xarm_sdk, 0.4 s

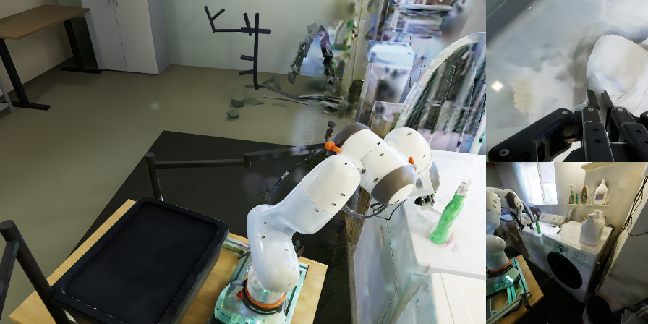R 607 -447 36, 33 -44 -84, 81 -34 49, 8. Camera -572 -165 948, 74 32 -59, 39 -92 0
arm.set_servo_cartesian([607.0, -446.6, 36.3, 149.9, 14.0, 59.5])
arm.set_gripper_position(81)

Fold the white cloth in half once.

arm.set_servo_cartesian([608.3, -446.2, 35.7, 149.6, 13.9, 59.4])
arm.set_gripper_position(344)
